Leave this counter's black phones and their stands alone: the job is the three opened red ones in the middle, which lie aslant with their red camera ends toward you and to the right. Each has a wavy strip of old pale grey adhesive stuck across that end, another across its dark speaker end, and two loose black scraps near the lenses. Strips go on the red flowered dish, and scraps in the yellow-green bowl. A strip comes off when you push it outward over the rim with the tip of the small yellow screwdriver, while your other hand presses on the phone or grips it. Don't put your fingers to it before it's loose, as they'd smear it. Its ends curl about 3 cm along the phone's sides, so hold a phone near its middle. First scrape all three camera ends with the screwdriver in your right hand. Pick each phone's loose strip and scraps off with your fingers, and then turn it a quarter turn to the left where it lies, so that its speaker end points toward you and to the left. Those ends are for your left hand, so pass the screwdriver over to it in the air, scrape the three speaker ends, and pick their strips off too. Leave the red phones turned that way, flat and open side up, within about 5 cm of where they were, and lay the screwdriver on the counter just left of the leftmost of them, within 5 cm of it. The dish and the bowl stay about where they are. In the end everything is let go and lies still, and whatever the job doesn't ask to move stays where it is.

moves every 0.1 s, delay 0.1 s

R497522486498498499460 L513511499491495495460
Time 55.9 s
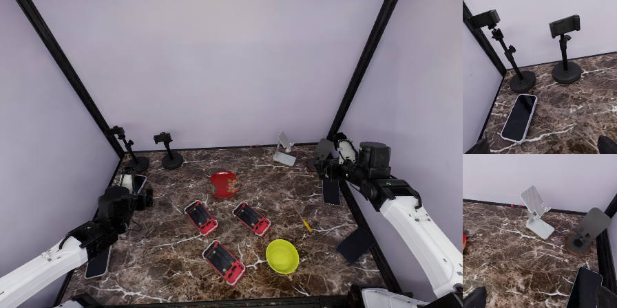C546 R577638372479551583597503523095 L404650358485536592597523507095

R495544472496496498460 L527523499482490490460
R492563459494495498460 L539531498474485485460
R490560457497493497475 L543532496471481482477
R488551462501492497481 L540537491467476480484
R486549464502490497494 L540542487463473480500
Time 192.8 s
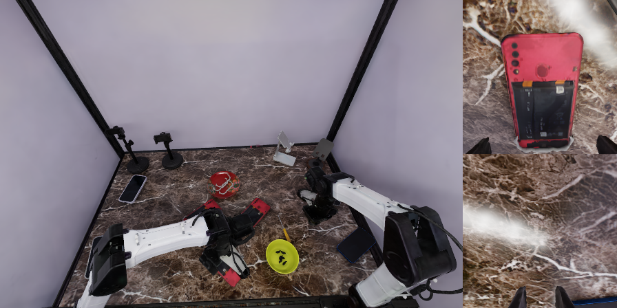C546 R570692340499600498593502537025 L483691309498600499433498426093

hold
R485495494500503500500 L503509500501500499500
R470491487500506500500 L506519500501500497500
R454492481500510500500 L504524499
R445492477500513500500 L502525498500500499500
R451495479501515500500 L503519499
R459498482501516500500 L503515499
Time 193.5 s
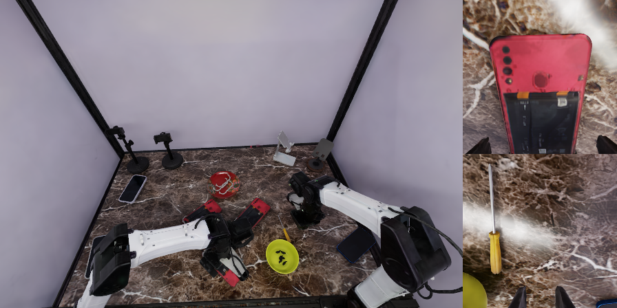C546 R556692334499600498594502534025 L483698309498600499433498426093

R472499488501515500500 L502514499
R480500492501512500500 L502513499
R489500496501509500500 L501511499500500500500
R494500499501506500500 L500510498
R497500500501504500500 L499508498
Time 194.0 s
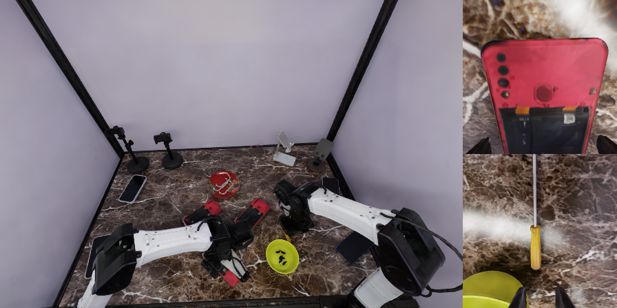C546 R547692329500600498597501523025 L483702309499600499433498426093

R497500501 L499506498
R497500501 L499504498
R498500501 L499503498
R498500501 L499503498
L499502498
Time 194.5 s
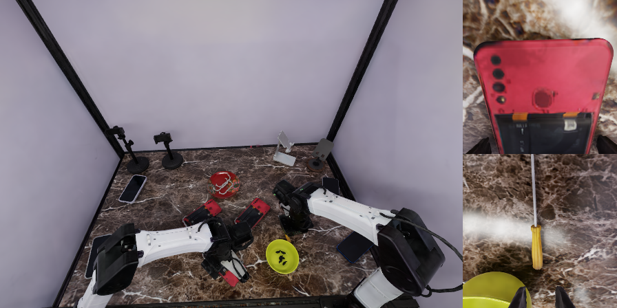C546 R547692329499600498598501521025 L483704309499600499433498426093

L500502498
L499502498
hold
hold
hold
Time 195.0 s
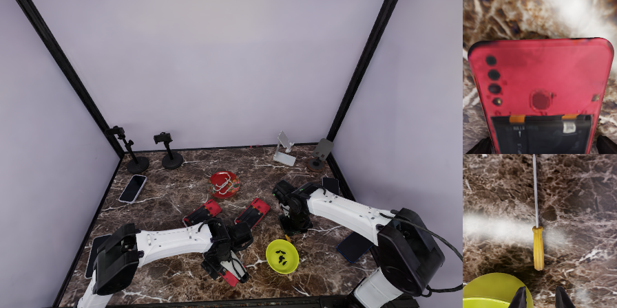C546 R547692329499600499598501520025 L482704309498600499433498426093

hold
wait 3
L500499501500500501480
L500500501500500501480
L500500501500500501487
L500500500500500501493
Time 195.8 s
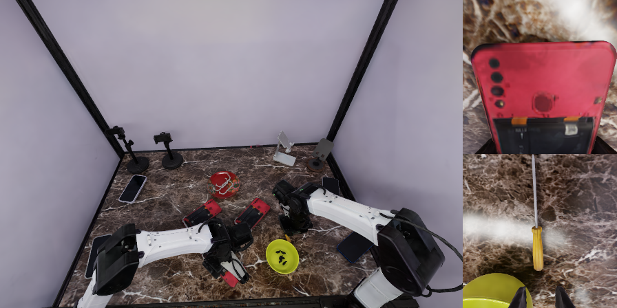C546 R547692329500600499598501520025 L483705308499600499433498426081

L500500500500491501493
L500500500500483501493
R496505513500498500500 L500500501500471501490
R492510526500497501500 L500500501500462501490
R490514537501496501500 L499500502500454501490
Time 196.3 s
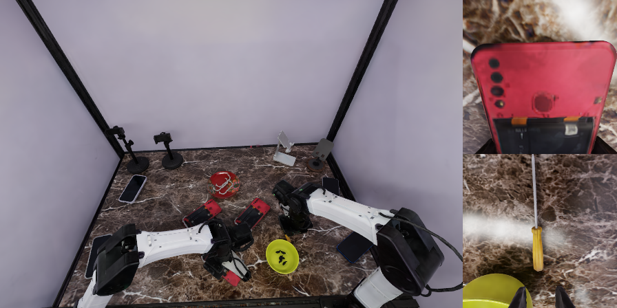C546 R547693329500600498598500521025 L483705308499600498444498417081

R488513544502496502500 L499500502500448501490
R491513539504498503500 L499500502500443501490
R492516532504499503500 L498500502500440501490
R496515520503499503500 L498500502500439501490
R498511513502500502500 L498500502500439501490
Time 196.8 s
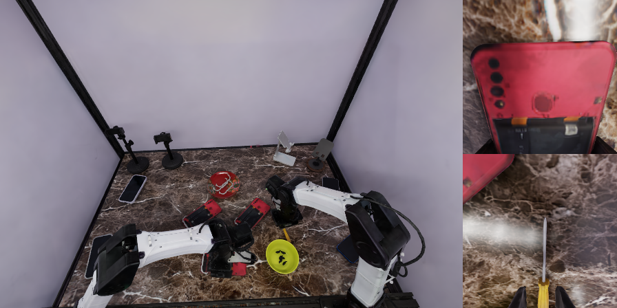C546 R543701340501600497597500524025 L483705308500600498499498400081

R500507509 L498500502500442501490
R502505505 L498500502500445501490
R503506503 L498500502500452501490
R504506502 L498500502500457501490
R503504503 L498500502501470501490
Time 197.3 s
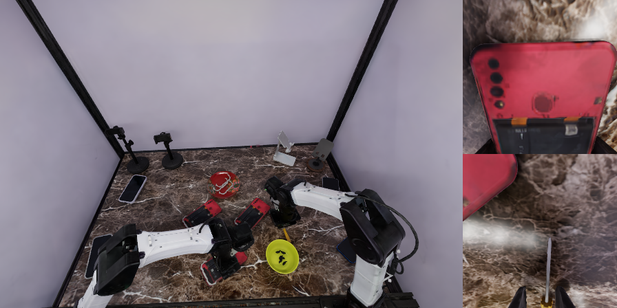C546 R542704341500600499597501524025 L483705308501600498557498418081

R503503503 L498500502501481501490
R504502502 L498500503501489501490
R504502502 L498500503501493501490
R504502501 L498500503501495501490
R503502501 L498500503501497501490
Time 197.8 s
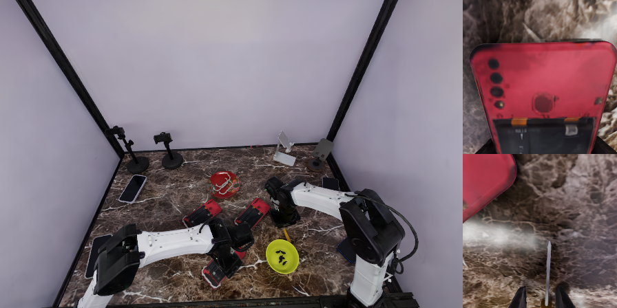C546 R542704342499600499597501523025 L483705308501600498572498431081

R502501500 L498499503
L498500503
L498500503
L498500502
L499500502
